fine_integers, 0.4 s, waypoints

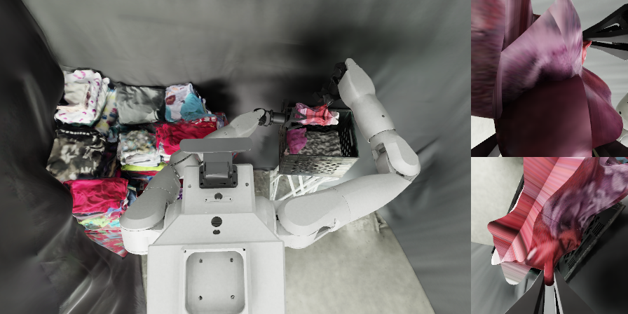R 607 -502 533, -2 3 -100, 91 41 -1, 9. L 556 -389 469, -14 -99 -3, -10 -2 99, 57. Camera -185 -30 1525, 47 -2 -88, -4 -100 0
60744,-50175,53285,-16882,-26101,-206,936,55598,-38898,46947,15940,-1873,-318,5745

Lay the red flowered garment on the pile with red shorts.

60800,-50151,53285,-16857,-26119,-215,0,55666,-38873,46946,15944,-1893,-339,1628
